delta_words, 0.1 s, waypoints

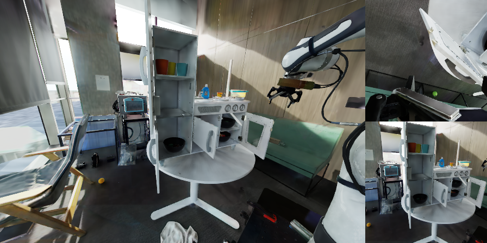R 593 88 722, 7 94 34, -82 -14 56, 89. Camera 88, 1 28 96, 100 -3 0

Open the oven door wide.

done
